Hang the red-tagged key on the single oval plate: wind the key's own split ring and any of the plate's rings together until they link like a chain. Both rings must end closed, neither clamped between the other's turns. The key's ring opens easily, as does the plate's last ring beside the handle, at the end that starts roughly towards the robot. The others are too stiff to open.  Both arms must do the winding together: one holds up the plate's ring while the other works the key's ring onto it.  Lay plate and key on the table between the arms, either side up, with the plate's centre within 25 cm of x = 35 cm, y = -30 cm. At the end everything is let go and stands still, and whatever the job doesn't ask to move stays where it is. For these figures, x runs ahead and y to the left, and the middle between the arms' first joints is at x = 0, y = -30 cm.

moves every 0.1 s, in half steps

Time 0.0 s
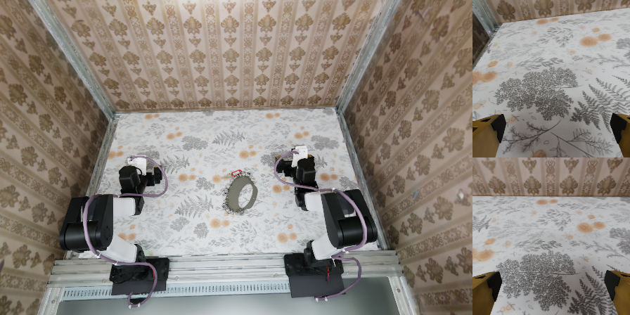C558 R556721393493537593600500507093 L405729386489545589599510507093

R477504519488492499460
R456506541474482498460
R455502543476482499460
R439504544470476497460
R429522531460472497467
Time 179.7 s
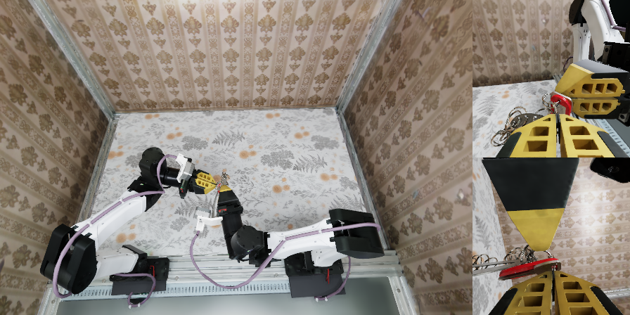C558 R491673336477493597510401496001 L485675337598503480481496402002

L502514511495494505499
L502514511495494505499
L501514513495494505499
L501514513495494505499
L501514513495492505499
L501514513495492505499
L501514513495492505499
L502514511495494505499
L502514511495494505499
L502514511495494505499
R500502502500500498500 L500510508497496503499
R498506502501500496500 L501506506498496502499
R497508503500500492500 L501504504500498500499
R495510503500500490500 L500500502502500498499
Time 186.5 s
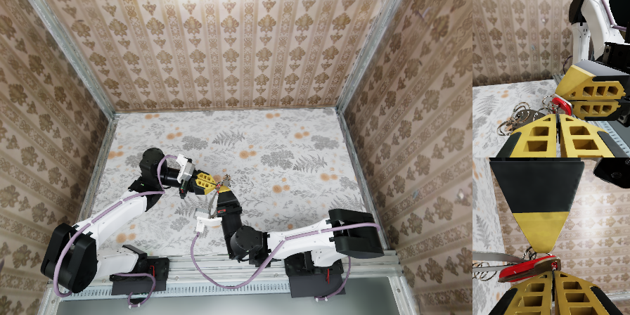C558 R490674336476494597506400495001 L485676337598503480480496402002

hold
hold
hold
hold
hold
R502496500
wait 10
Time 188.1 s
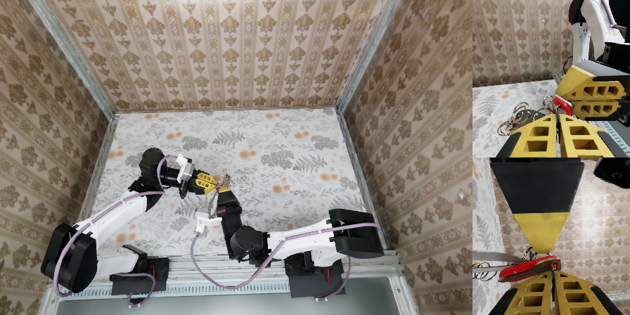C558 R490674336475494597506400495001 L485676337598503480480497402002

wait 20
R500498500502496502500 L500500500498496500499
R502500500503492503500 L500500500498492500499
R502500502505486503500 L500500498498486500499
R502502500508480502500 L499502496498480502499
R500502500510474502500 L499502494498476502499
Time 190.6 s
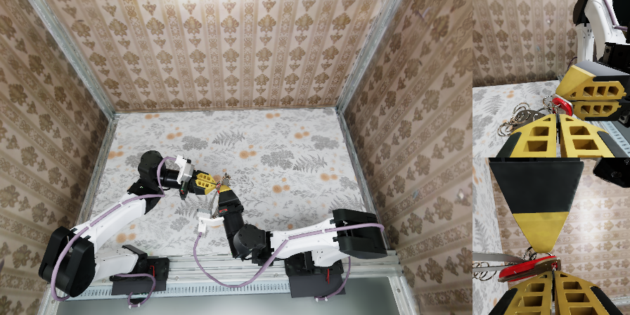C558 R490673337472493596507400494001 L485676337599502485485498401002

R500502500511472505500 L499502494498474502499
R500504502511470505500 L499506496496472501499
R500506502511468505500 L499508496493470503499
R500504500513466505500 L501506496493468503499
R500502500513466507500 L499506494493468503499
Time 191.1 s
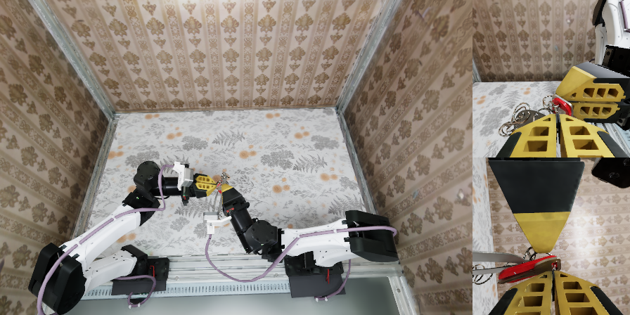C558 R491673337453486587509401489001 L486675337600503505505499400002

R498504500512464509500 L499508494494468501499
R498504500512464509500 L499508494494466501499
R498502498512464511500 L500506492494468501499
R499500496512462511500 L500504490496468501499
R497498493511462513500 L500502490496470499499
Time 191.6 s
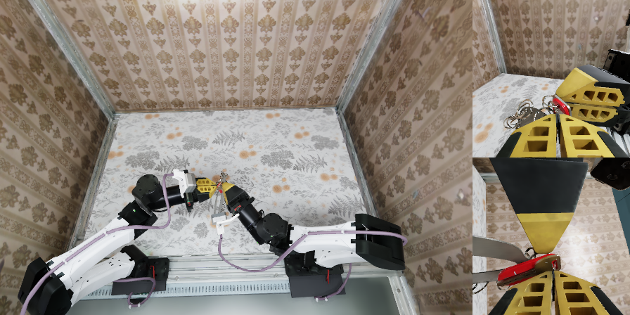C558 R491674339437479575514402485001 L486676337596504528528499404002

R497498493511462513500 L503504488496472499499
R498498491510464512500 L503504488496474499499
R498496491510466512500 L503502486498476500499
R499494487510468512500 L504500484498480498499
R499494487510470512500 L504502484498484498499
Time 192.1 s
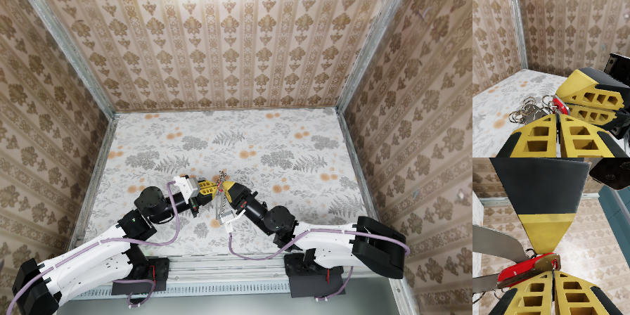C558 R490674339426474562520403484001 L486676337589505546546499411002

R499496487508474512500 L504504484498488498499
R498498489506476512500 L501504486498490500499
R501498488504482509500 L501504486
R503498488504488509500 L504504484
R503498488503492507500 L504504484
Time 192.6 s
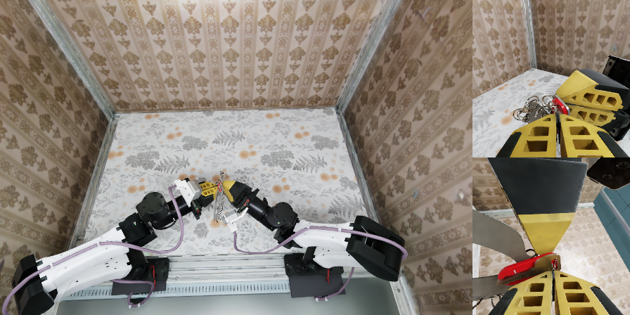C558 R490674339421471554525404485001 L486676337584504554554499416002

R502498490503494507500 L503504486
R502498490503496507500 L503506488498506500499
R504498493503496505500 L504506491
R503496495 L504504493
R503492497 L504500493
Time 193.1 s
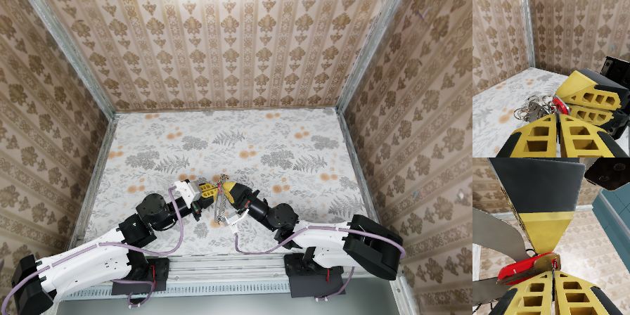C558 R490675338420470552527405485001 L486677336585505553553498415002

R500492498 L501498494
R502494500 L503500497
R502494500
R502496500 L502502498
R502496500 L502504498
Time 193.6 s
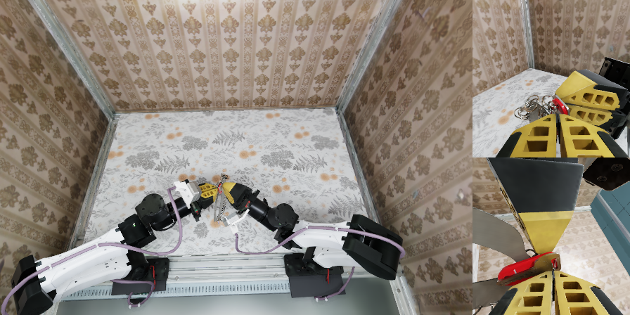C558 R490674338420469551527405485001 L486676335585504553553498415002

R502496500 L502502498
R502496500 L502502498
R502496502
R502496502
R502496500
hold
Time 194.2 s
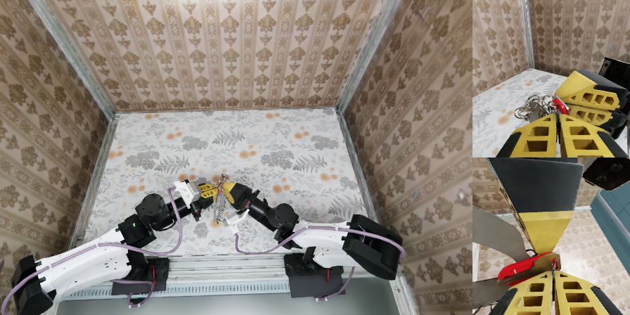C558 R490674338420469551527405485001 L486676335585504553553498415002

hold
hold
hold
hold
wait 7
L500504500498500500514
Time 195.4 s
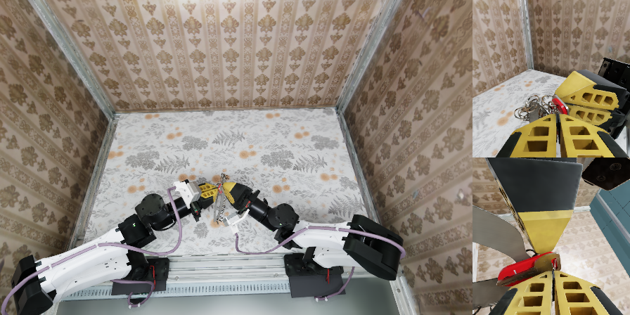C558 R491674338420468551528405485001 L486676335585503552552498414003

L500506500500500500508
L496506499
L488504506500492500500
L483504504500492502500
L477502503500490500500
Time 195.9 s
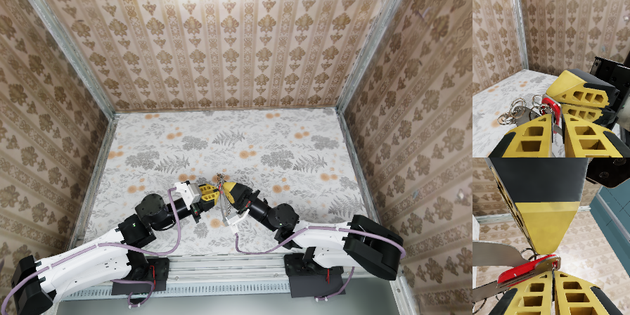C558 R491674338420468551528405485001 L487676333588504548548498412008

L477502503500490500500
L474498508500488500505
L471494510500484500505
L469490511500484498500
L468488513502482498500
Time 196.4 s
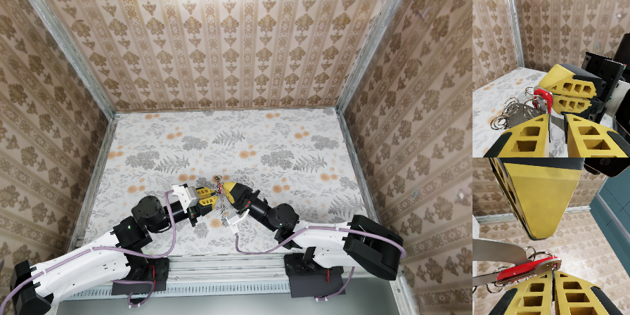C558 R491674338420468551528405485001 L486676330589505545545498411013

L471488518502482498500
L477492521502482498500
L479490522503482497500
L481488522503482497500
L479488522503482497500
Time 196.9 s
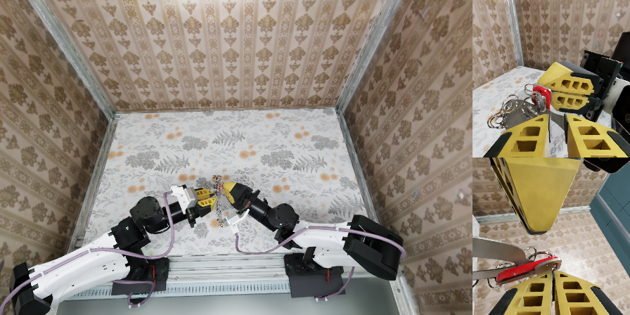C558 R491674338420468551528405485001 L485677329589506545545498411013

L478486524503482497500
L481488522503482497500
L485492521503484497500
L487496520500486498500
L490496516500488498500
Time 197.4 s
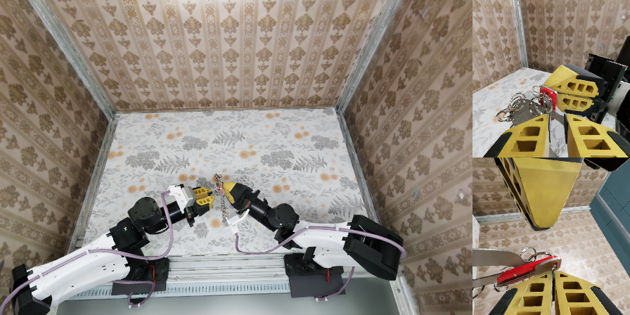C558 R491674338420468551528405485001 L484676330588505548548498412013

L493496511500492498500
L496496507
L497498503
L500498500
hold
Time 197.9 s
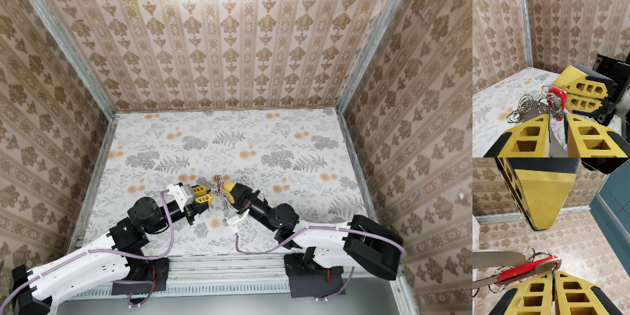C558 R491674338420468551528405485001 L482676332586505551552498414013

L503498497
L503498497
L503498497
L502498498
hold
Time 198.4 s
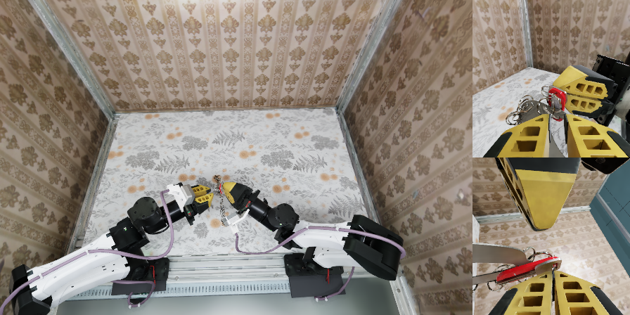C558 R491674338420468551528405485001 L482675332586505552552498414013

hold
hold
hold
hold
hold
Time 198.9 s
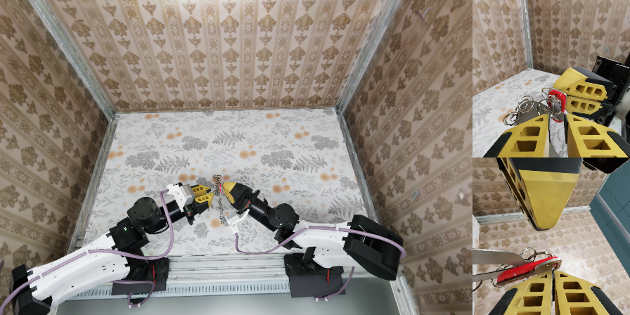C558 R491674338420468551528405485001 L482675332586504552552498414013

hold
hold
hold
hold
hold
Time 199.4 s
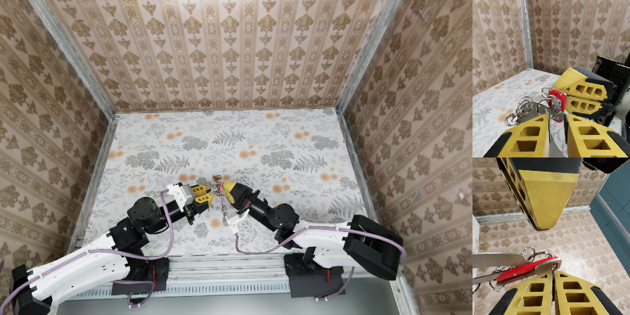C558 R491674338420468551528405485001 L482675332586504552552498414013

hold
hold
hold
hold
hold
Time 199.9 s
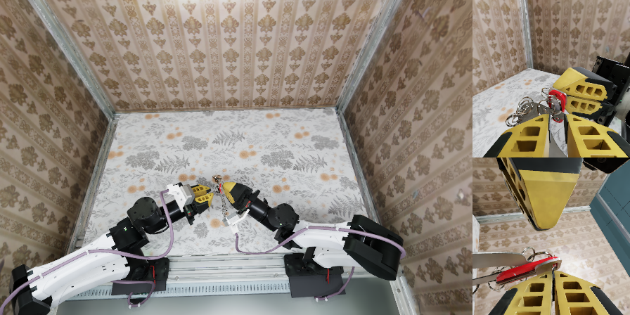C558 R491674338420468551528405485001 L482675332586504552552498414013

hold
hold
hold
hold
hold
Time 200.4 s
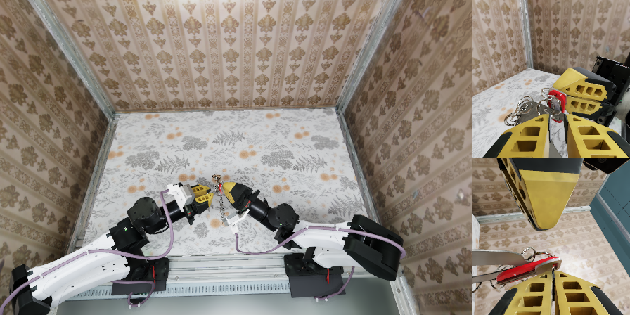C558 R491674338420468551528405485001 L482675332586504552552498414013

hold
hold
hold
hold
hold
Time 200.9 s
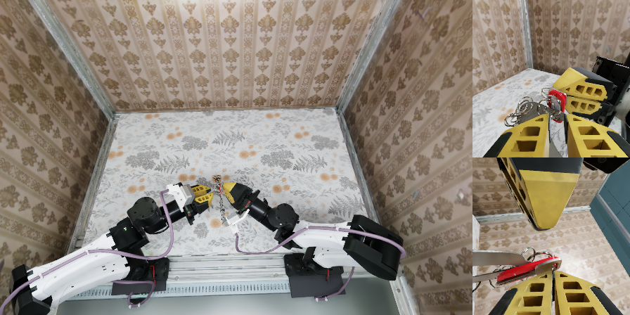C558 R491674338420468551528405485001 L482675332586504552552498414013

hold
hold
hold
hold
hold
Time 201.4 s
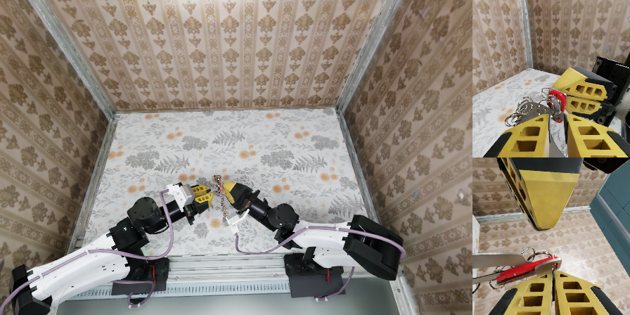C558 R491674338420468551528405485001 L482675332586504552552498414013

hold
hold
hold
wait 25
L498498502490502500500
L497496503478504497500
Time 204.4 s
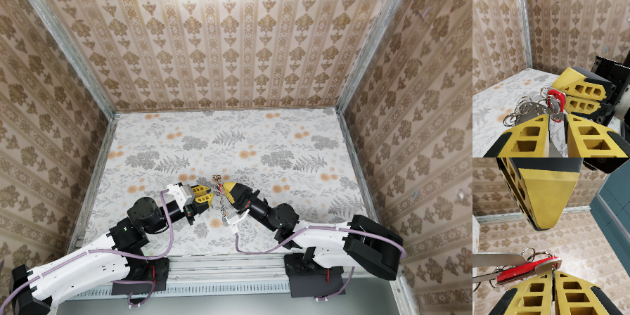C558 R491674338420468551528405485001 L482675332586504551551496414013

L494496507468506497500
L494486507462506496500
L497478503461508493500
L500484500458510495500
L500490500456510494500
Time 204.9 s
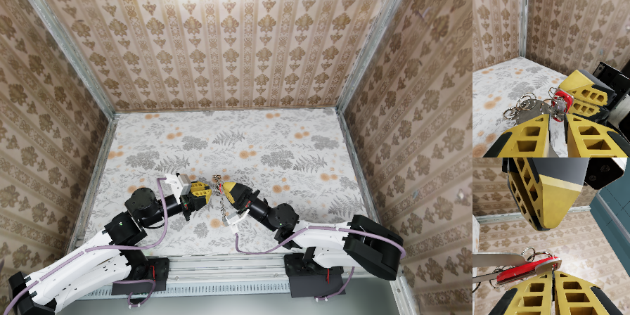C558 R491674338420468551528405485001 L481674334588512547548477416013

L500492500454512496500
L498490500454512494500
L498486498454512494500
L501488496454512494500
L503488495454512494500
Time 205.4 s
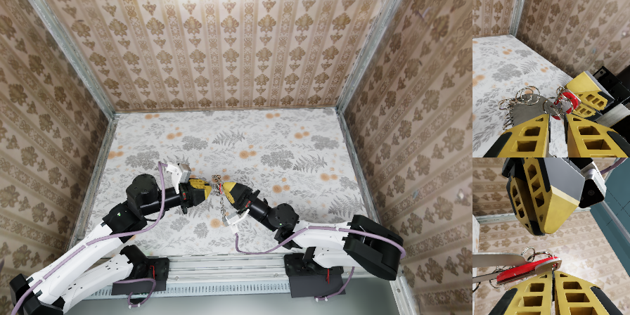C558 R491674338420468551528405485001 L481675336590520539544455422013

L503488497454512494500
L501486496454512494500
L501484496454512494500
L503484497452512493500
L503486495452512493500
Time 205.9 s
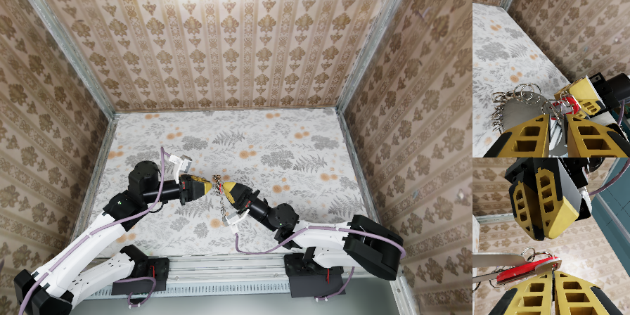C558 R491674338420468551528405485001 L482674338592527527538432437013

L505488495454512494500
L505488495454512494500
L505486495454512494500
L505486497454510494500
L505486495456510494500
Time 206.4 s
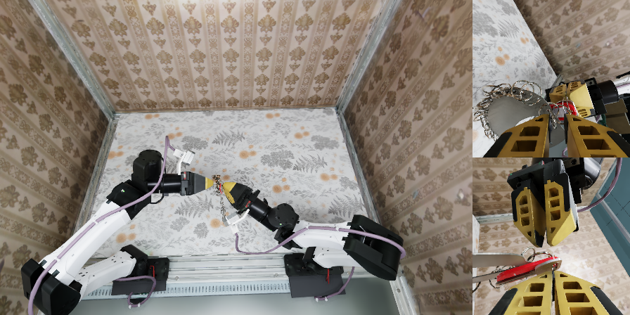C558 R491674338420468551528405485001 L483674339594529516533417454013

L505486495456510494500
L505486497456510494500
L504486499456510494500
L505486497458510495500
L501486494468508495500
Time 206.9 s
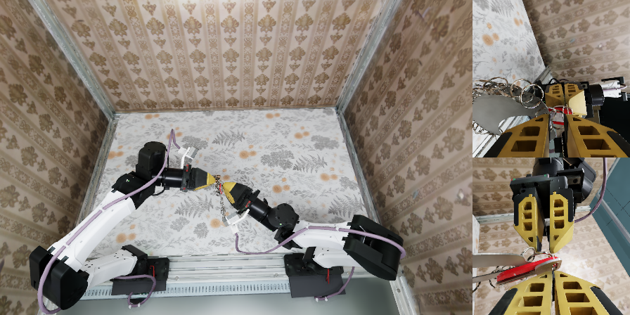C558 R491674338420468551528405485001 L484675340596528505529408475013

L500484492480506496500
L497484493488504497500
L499486496492504498500
L498488498
L498488500
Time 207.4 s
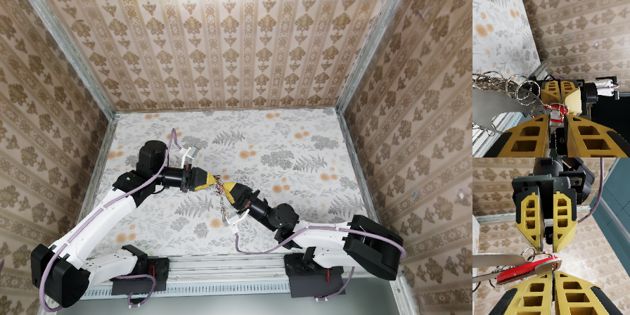C558 R491674338420468551528405485001 L484674339596527501526405481013

L498490500
L498494498
hold
hold
hold
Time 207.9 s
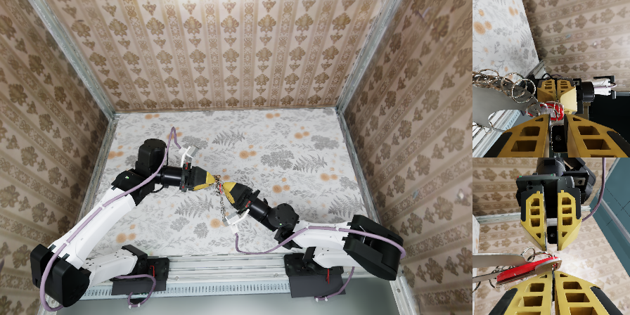C558 R491674338420468551528405485001 L484673339596527500526405483013

hold
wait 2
L503500503
L508502502
L512502503
L514502501
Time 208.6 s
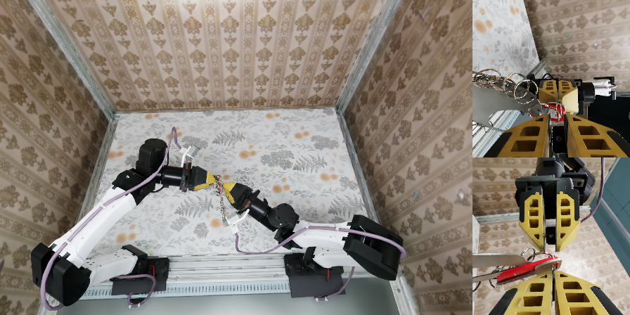C558 R491674338420468551528405485001 L484673339596527499527405485013

L516502504
L518500504506498499500
L517500508506496499500
L514502509508496500500
L510502510508496500500
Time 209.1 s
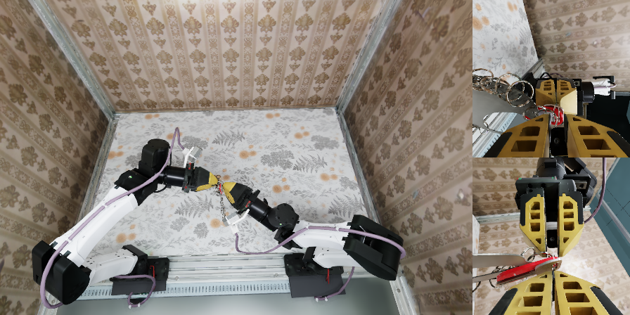C558 R491674338420468551528405485001 L486673338596527498526405485013

L508502510508496500500
L508502510508496500500
L506502510508496500500
L506502510506496499500
L505502507506496501500
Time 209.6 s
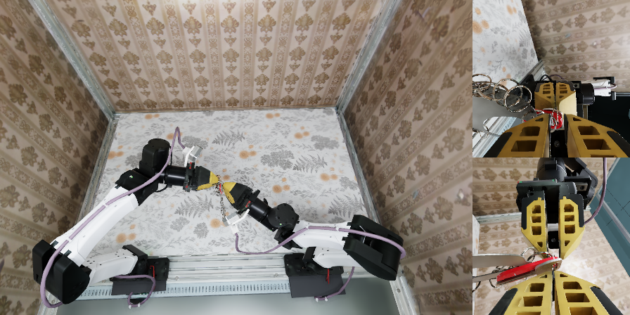C558 R491674338420468551528405485001 L487673339596526499526405483013

L503504505
L503506503
L502506502
L500506500
L498506498
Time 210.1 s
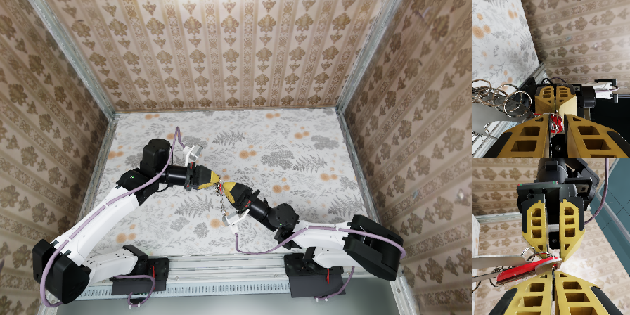C558 R491674338420468551528405485001 L487673340596527501526405482013

L498506498
L498506498
L498506498
L498504498
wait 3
L498500498498500500496
L499500496
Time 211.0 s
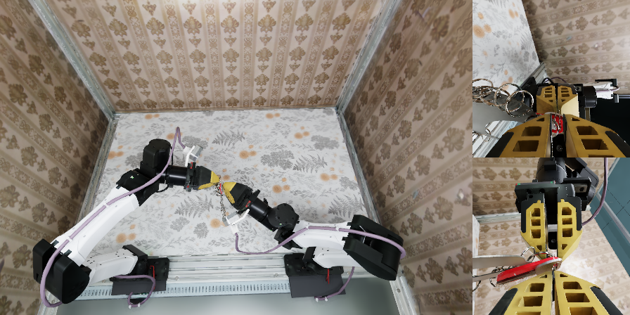C558 R491674338420468551528405485001 L487673340596527501527405482009

hold
L500498498
L500496498
L500496498
L500496498
L500496498
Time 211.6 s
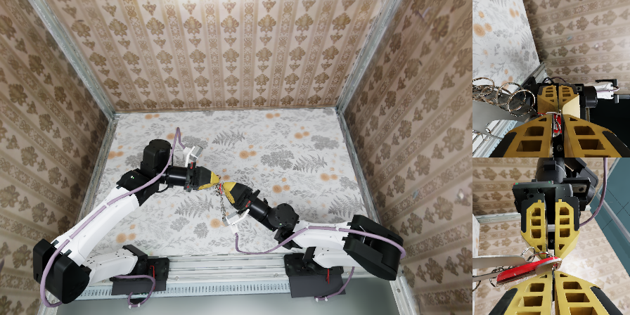C558 R491674338420468551528405485001 L487674340596527501527405483008

L500496498
L500496498
L500496498
L500496498
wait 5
R500500500500500500514
R500500500500500502506
L500496500502500500493
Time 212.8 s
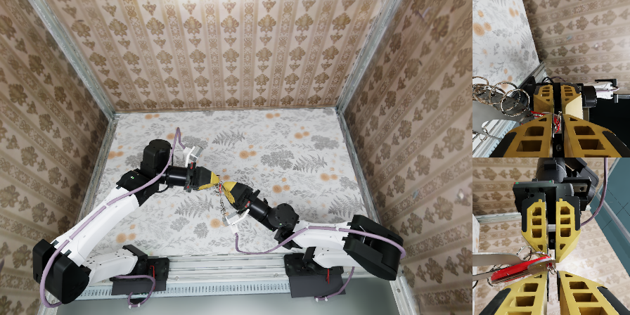C558 R491674338420468551528405485007 L487673339596527501527405483006

L500496500502500500493
hold
hold
hold
R500502502500500500508
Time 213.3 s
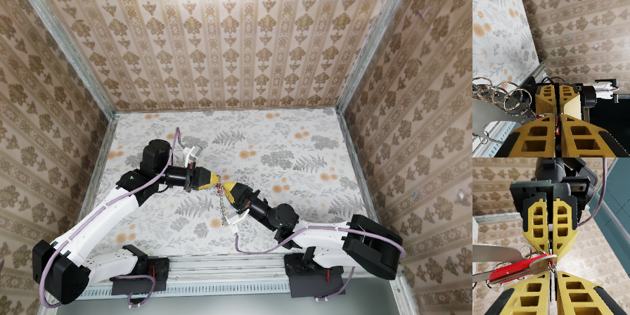C558 R491673338420467551529405484006 L487673339596527501527405483003

R500502502500500500508
R498504500498500498505
R498506500
R498506502
R500506502
